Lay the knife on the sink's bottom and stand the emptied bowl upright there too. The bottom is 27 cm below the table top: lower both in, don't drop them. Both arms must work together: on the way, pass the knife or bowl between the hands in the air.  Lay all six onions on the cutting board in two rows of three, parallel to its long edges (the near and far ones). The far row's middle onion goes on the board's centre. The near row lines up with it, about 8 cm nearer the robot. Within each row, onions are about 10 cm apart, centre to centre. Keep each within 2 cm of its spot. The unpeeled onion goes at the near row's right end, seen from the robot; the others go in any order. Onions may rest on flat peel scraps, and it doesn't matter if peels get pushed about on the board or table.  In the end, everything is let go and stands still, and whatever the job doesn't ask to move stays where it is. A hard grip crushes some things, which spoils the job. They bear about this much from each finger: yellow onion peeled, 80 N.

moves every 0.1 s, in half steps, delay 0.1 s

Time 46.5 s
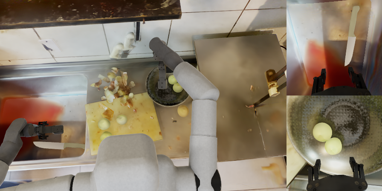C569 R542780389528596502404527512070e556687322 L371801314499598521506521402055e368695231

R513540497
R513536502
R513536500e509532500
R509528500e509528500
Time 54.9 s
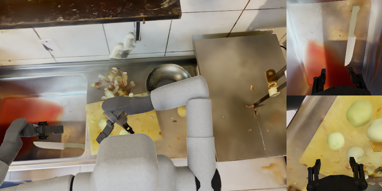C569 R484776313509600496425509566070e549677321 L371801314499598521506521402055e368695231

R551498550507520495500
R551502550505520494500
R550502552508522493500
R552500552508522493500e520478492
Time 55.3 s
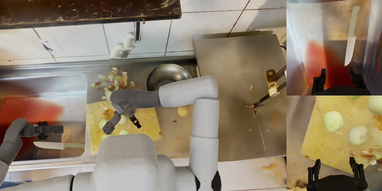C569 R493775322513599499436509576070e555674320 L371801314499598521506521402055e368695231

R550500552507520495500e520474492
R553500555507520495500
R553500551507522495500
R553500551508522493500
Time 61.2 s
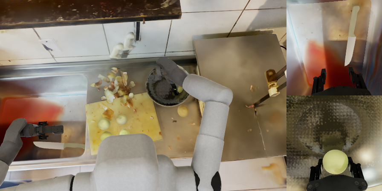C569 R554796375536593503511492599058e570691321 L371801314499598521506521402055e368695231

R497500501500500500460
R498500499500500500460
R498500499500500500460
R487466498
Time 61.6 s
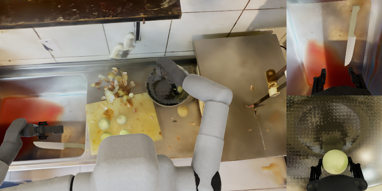C569 R554796375536593503511492599058e569690321 L371801314499598521506521402055e368695231

R474432498
R464406505
R463398502
R462414495502494501490
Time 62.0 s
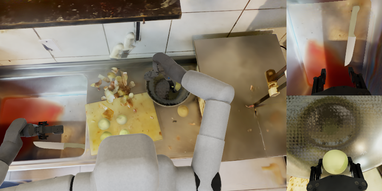C569 R548783374536593502511493599058e568682320 L371801314499598521506521402055e368695231

R463430489502492501490
R458456473501488503490
R451472467500484504490
R451490458497482505490e497470492
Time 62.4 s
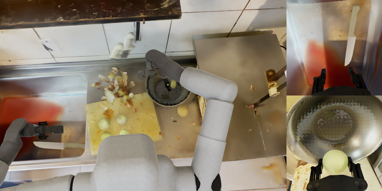C569 R540771370535594505504493600058e567673318 L371801314499598521506521402055e368695231

R454498457499480506490e497474492
R458502455500478504490
R457504452499480506490
R454502453499480506490
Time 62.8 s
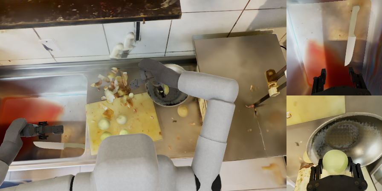C569 R530771360529595509489494599058e567669317 L371801314499598521506521402055e368695231

R453502455499480506490
R453502455499480506490
R454504453497480505490e490490497
R454506453497478505490e487490500
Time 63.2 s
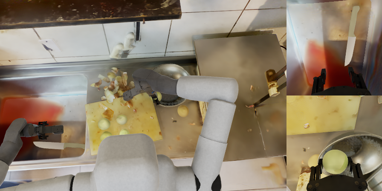C569 R520772351523596512475494597058e567669317 L371801314499598521506521402055e368695231

R457504456500478504490
R454504453499480506490
R453504450499480506490
R453510450497478505490
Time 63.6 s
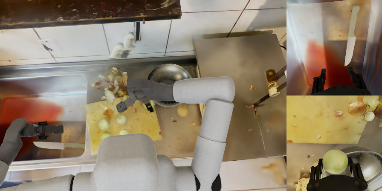C569 R511773342517597515461493592058e565668317 L371801314499598521506521402055e368695231

R454514453497478505490
R460534463499480506490e474512507
R468548471500484504490e472522511
R487540480497490501490
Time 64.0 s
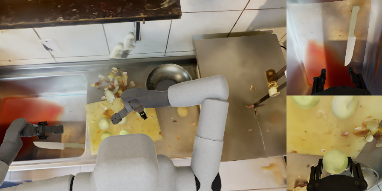C569 R501779333510598517447491584058e561671319 L371801314499598521506521402055e368695231

R497538492
R503540504
R504538502
R504530502
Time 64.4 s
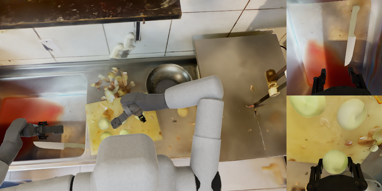C569 R500786332509598516445492583058e559675320 L371801314499598521506521402055e368695231

R504524502
R504520502e488502501
R503518504e488498501
R504514506
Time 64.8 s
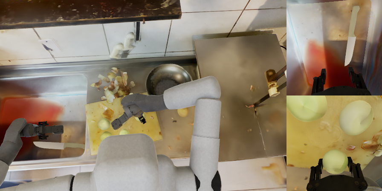C569 R500790332509598515445492583058e558678321 L371801314499598521506521402055e368695231

R505514504
R504516502
R504512502
R502506501
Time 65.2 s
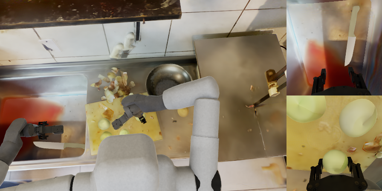C569 R501793333510598515446492583058e557679321 L371801314499598521506521402055e368695231

hold
hold
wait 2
R501502503500498500515
R501502503500498500515
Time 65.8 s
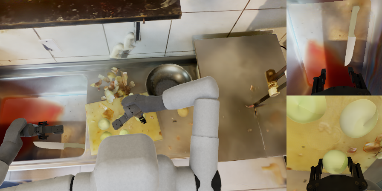C569 R501793333509598515445492583058e557679321 L371801314499598521506521402055e368695231

R502500501501500498513
hold
hold
hold
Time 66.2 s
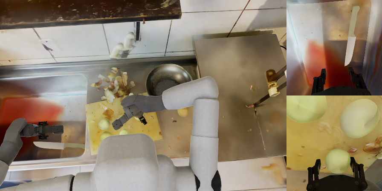C569 R501794333510598516445492583070e556678321 L371801314499598521506521402055e368695231

hold
R497464496
R494428490
R501412498506510505500
R514416503510520507500
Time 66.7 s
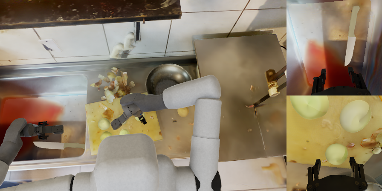C569 R501785331510598516446492584071e558674320 L371801314499598521506521402055e368695231

R529444510509528509495
R532470516511532510495
R540490513509534509492e557518492
R539498510509534509494e540496486
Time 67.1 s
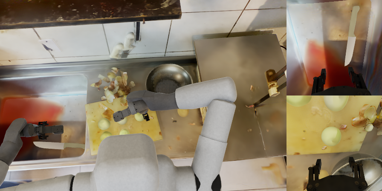C569 R508775334508597521469482594066e571672317 L371801314499598521506521402055e368695231

R543498517512534508492
R548498521512534508494
R547500518510534507492
R547500518510534507494e534498485
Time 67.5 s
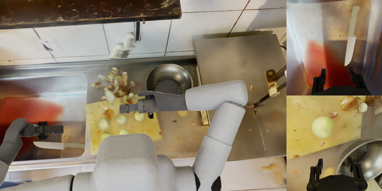C569 R515774337508596526493474596058e578671314 L371801314499598521506521402055e368695231

R541500516508530506492e529494485
R535500515509526504494
R528500511507520504500
R516500503503510504500e495470491
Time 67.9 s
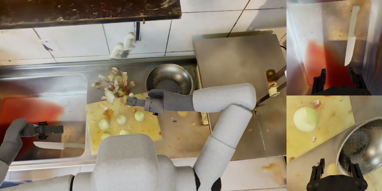C569 R523774340510595531514468594051e583670312 L371801314499598521506521402055e368695231

R513500504503508504495e487460491
R518496509504510500495
R519498507504512500500
R515500505504510502500
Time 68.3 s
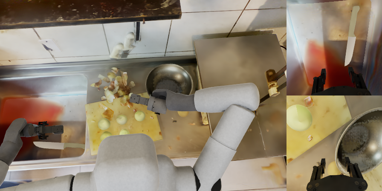C569 R525774341510594532523466591047e583666310 L371801314499598521506521402055e368695231

R515500505504510502500e499486493
R515500505504512502500e498486495
R509498504
hold
